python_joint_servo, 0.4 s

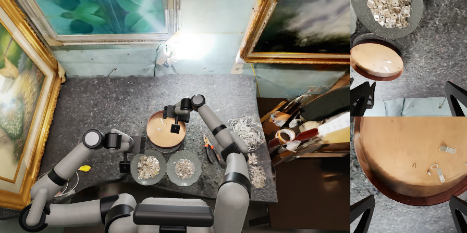R joints -43 10 -38 -69 -61 -52 -71, 523 24 94, 11 16 -98, 6 98 16, 89. L joints 52 99 98 -141 14 -51 -86, 299 196 248, 28 1 -96, -1 100 0, 89. Camera -48 -11 1160, 48 3 -88, 5 -100 0
right.servo_j([-0.746, 0.179, -0.662, -1.209, -1.061, -0.910, -1.238])
right.gripper.move(0.089)
left.servo_j([0.906, 1.733, 1.702, -2.466, 0.248, -0.884, -1.495])
left.gripper.move(0.089)

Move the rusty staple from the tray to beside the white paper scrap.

right.servo_j([-0.847, 0.095, -0.800, -1.135, -1.146, -0.913, -1.223])
